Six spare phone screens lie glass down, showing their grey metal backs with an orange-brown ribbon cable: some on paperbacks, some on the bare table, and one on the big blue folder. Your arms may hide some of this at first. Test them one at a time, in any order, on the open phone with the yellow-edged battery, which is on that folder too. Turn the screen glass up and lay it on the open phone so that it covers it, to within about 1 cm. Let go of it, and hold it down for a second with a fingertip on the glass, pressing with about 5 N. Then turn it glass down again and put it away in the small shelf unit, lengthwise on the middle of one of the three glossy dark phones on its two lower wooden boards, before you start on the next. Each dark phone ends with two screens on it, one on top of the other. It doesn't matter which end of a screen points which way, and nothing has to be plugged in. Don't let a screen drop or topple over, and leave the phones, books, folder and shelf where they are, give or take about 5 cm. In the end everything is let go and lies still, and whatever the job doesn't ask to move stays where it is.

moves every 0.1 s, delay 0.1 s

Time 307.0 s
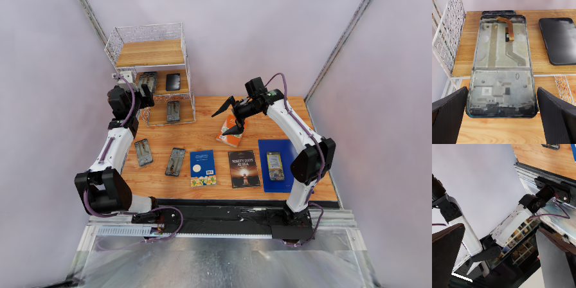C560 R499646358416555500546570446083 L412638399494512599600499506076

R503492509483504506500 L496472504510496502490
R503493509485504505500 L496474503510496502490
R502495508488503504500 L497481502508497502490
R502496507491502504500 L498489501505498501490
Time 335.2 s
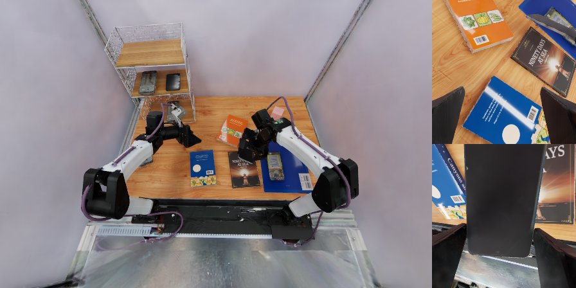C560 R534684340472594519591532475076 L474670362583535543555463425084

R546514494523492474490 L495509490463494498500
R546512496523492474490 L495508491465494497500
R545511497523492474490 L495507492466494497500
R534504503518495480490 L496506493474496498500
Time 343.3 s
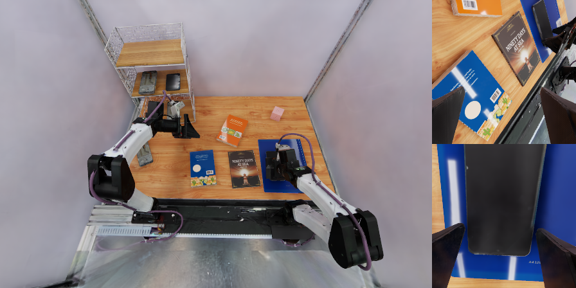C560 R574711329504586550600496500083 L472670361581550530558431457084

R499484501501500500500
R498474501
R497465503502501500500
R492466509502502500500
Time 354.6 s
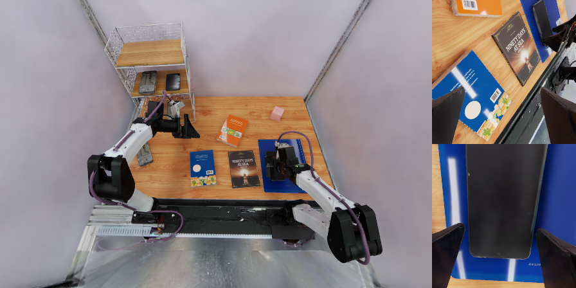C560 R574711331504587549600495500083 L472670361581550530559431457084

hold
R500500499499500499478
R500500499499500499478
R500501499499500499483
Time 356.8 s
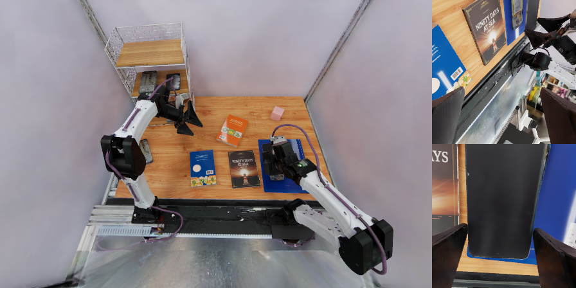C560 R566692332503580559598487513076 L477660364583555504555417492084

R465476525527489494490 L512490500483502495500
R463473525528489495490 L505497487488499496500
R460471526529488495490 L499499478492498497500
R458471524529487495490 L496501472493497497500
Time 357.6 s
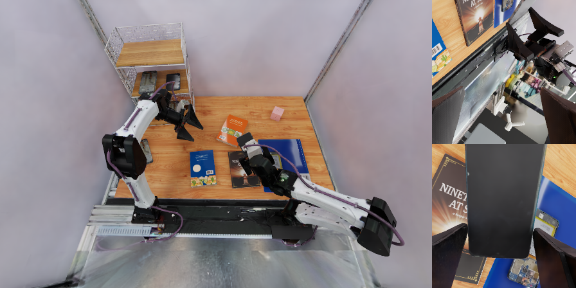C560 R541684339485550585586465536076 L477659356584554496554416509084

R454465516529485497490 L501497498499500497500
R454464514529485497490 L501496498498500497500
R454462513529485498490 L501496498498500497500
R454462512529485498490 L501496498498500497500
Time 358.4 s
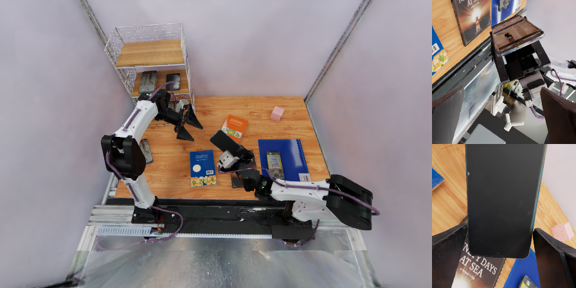C560 R516677343461518590565435541076 L477658356585552496552415510084

R455464501525481499490
R461466500522483501490
R466467500519486502490
R469468500517488504490
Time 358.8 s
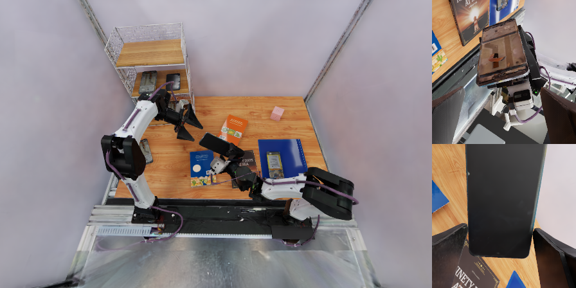C560 R506675344449507586553424538076 L478658356586551495551415510084

R472470500515489504490
R473469501513490505490
R474468501512491506490
R479468501510493507490
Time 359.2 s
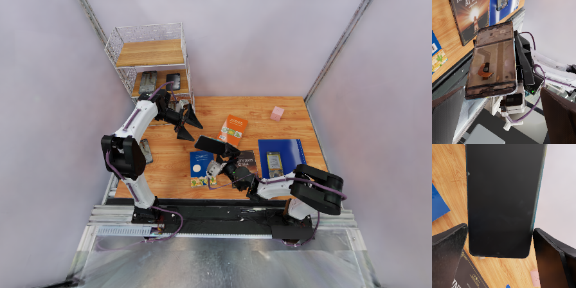C560 R501675344443503582547419536076 L478658356586551495551415510084

R481473502509494507490
R482477502508495506490
R481479503508495506490
R483478503507495506490
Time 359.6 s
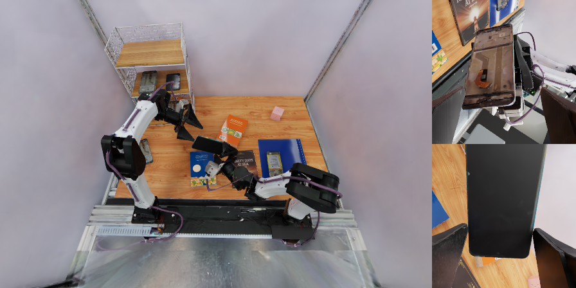C560 R499675344441502581545417534076 L478658356586551495551415510084

R486476502507495507490
R488473502506496508490
R489473502506497508490
R490474503506497508490
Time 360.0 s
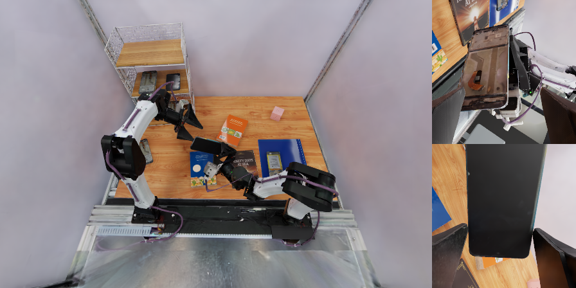C560 R497676344440502580543417534076 L478658356586551496551415510084

R490474503506497508490
R491476502505497508490
R494484501504498505490
R497492500502499503490
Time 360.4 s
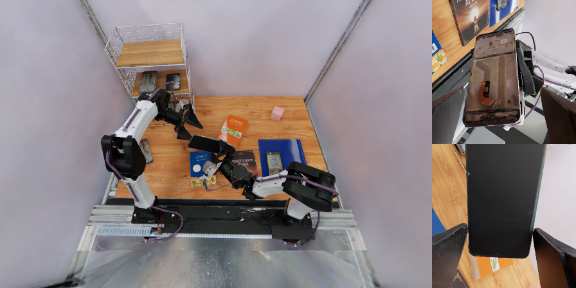C560 R495671344438496578547418532076 L478658356586551496551415510084

R500498500
hold
R501503501
R501503501
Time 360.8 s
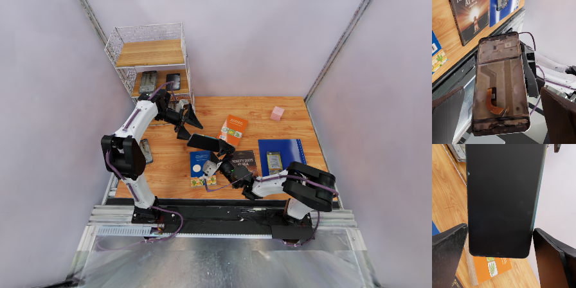C560 R494669345438493578549418531076 L478658356586551496551415510084

R501503501
R500502500
R500502500
R500502500
R500502500
R500502500
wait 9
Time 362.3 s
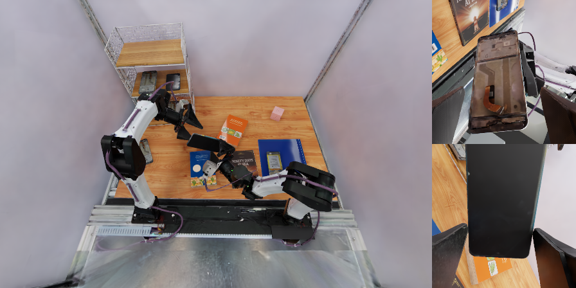C560 R494669345438494578548418532076 L478658356586551496551415510084

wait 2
L500500498
L500500495
L499499490500501499500
L499500486
L499503484
L499505484
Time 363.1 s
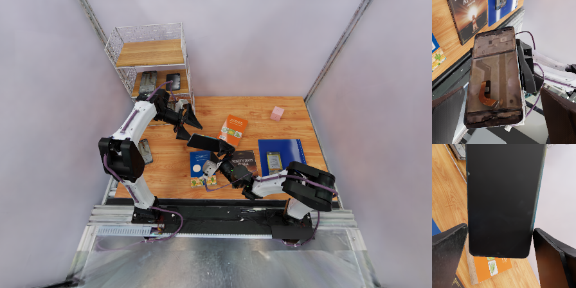C560 R494669345438494578548418532076 L477656354586551496551414509084

L500506488
L500508491
L499510494
L498511494496500499500
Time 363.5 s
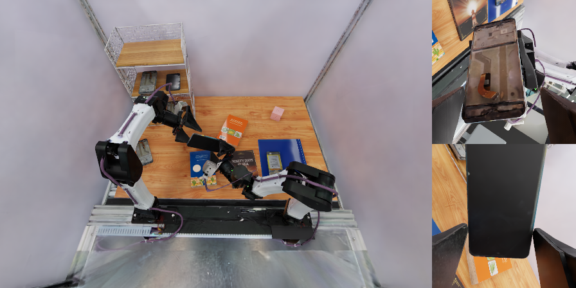C560 R494669345438494578548418532076 L477656351586551496551414509084

L498511494494499499500
L498509493490496499500
L499507492487494500500
L500505493485493500500
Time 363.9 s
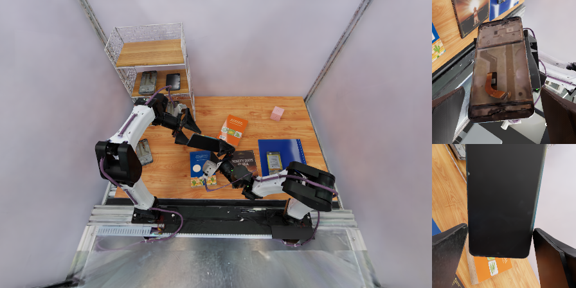C560 R494669345438494578548418532076 L476658350586551496551415514084

L500503494485493500500
L500504496487494500500
L500505497488495500500
L500505497491497500500
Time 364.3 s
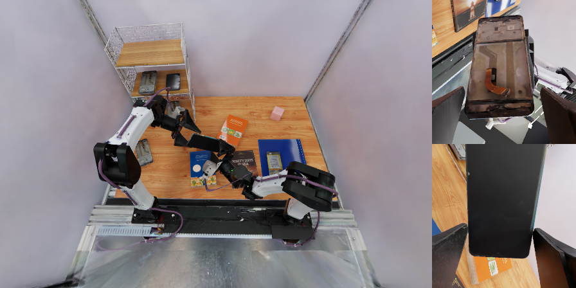C560 R494669345438494578548418532076 L476658349586551496551418526084

L500505497493498500500
L501506497495499499500
L501506497496500499500
L501506497496500499500
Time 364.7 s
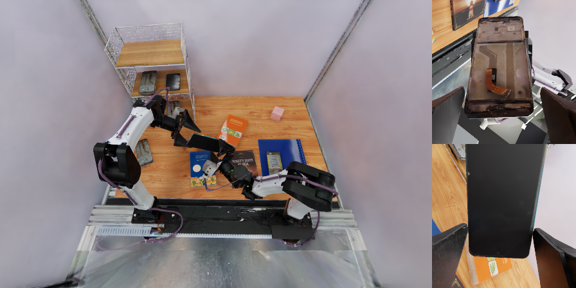C560 R494669345438493578548418532076 L475658349586551496550419530084

L501504497497500499500
L501503498
L501501499
hold
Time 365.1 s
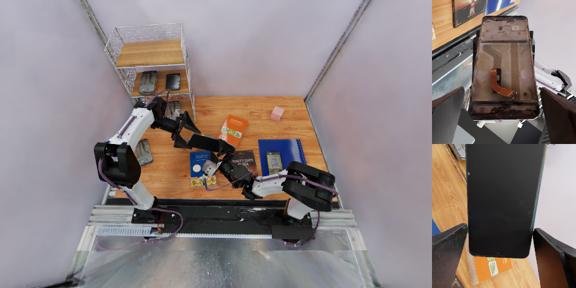C560 R494669345438493578548418532076 L475659348586552495550420532084

hold
hold
hold
hold
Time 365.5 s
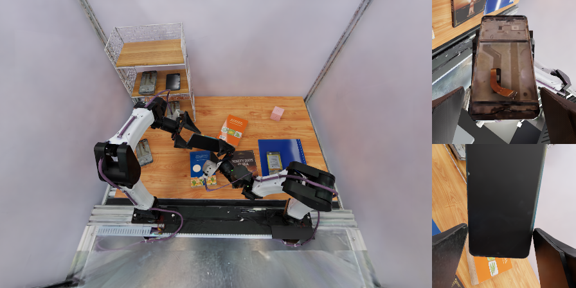C560 R494669345438493578548418532076 L476659348586551495550420532084

hold
hold
L500500501500500500478
L501499501500500500478
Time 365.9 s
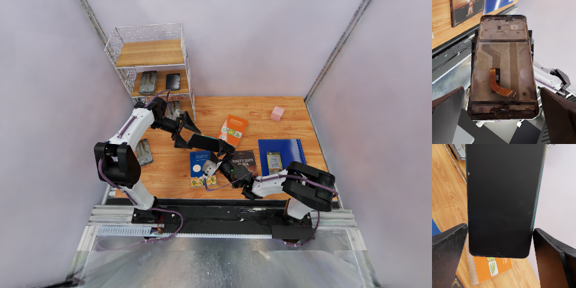C560 R494669345438493578548418532076 L476659348586551495549419532081

L501499501500500500483
L501500501500500501487
L500500501500500501487
L500500502500500501487
hold
L500500502
L500500502
L500500502
L499500503
L499500502
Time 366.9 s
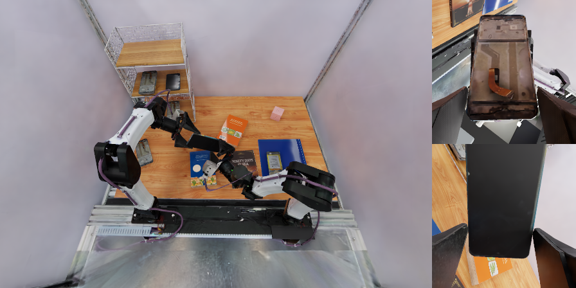C560 R494669345438493578548418532076 L476659348586550495549419532076

L499500502
hold
hold
hold
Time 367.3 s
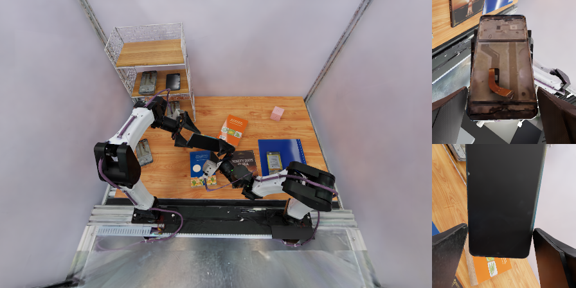C560 R494669345438493578549418531076 L476658348586551495550419532076

hold
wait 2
R500502499500500499514
R500502499500500499509
R501502499500500499508
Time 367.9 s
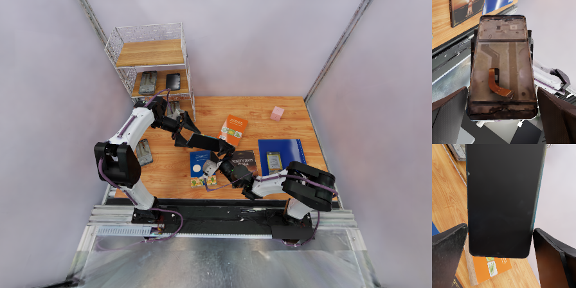C560 R494669345438493578549418531076 L476658348586551495550419532076

R501502499
R502502495
R504503490499501498500
R506506483498500497500 L498500504501500500490
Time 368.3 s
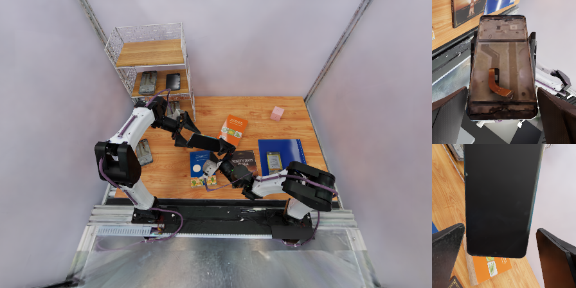C560 R494669345438493578549418531083 L476659348586551494550420532076

R509508477497499496500 L496501509502500501490
R508501481497494500500 L494499514507498504490
R505493488496489505500 L491497517512496507490
R500486500495483509500 L490496512516495512490
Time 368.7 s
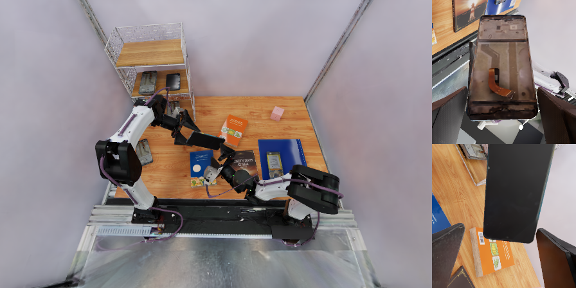C560 R495671339435496576545418534083 L475659351585553497551420531076

R495482507494477512500 L489494509519493515490
R494480510493473512500 L487488508523492517490
R491478506494469512500 L486484507525491518490
R492477501494466512500 L484485508524490518490
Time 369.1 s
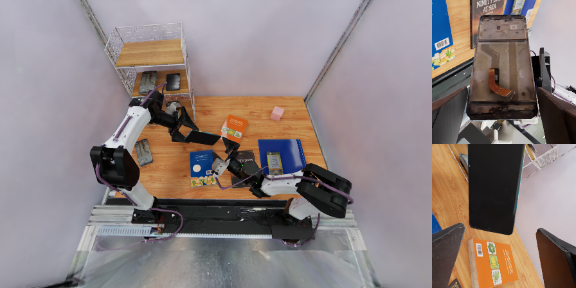C560 R497666344427492568548423542083 L472659354578562508559423524076

R493473499494464512500 L484489510523490518490
R501469501495462512500 L485492510522490518490
R508466503495462512500 L486491510523491518490
R514470507497468509500 L487489510523491518490
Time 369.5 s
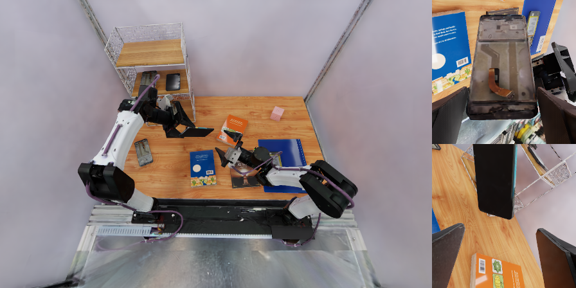C560 R500663350414490550542431559083 L467653357566569529569429512076

R516480509497474506500 L487487511524491517490
R509487503497480503500 L489489510519492513490
R503491499498486502500 L488489511520491514490
R501492498499491501500 L486487512522491514490
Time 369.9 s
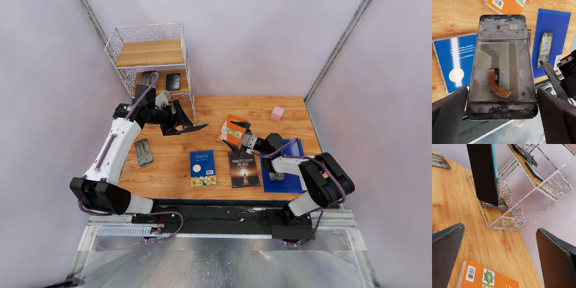C560 R508657357406484530533436569083 L464650358552571547580440504076

R499493499500495501500 L486484513524490516490
R500494501 L484479513527489517490
R499495502 L483475515529489517490
R499495502 L482475516529489518490
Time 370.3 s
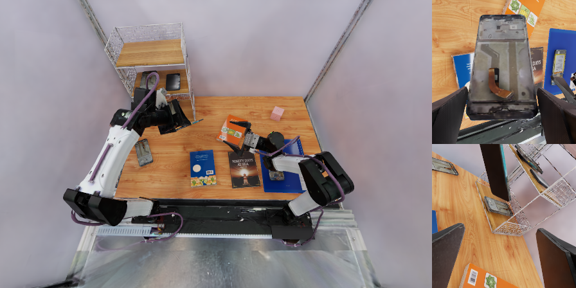C560 R508656356405484525529436571083 L461646359538568562587451501076

R499495503 L481474517530488518490
R499495503 L480472518530488518490
R499496503 L480470518531488518490
R500499502 L479467517531487518490
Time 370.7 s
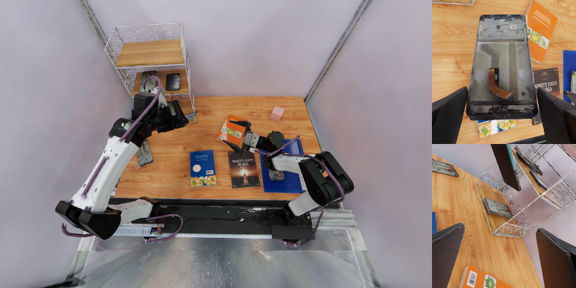C560 R508656356404483524529436571083 L458643360526560576593463498076

L480464517532487517490
L480462515532487517490
L479460514532486516490
L479458513532486515490
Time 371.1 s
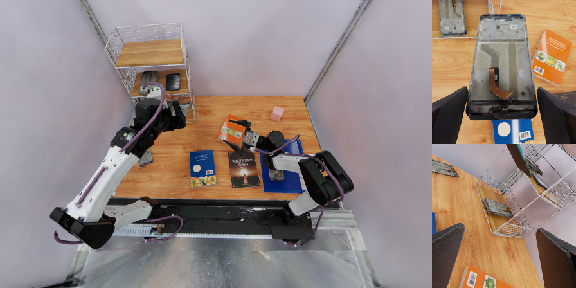C560 R508655356404483524529437572083 L455637362510542590598481498076

L479457511533486514490
L480456510533486514490
L485462510530488511490
L490466511527491508490
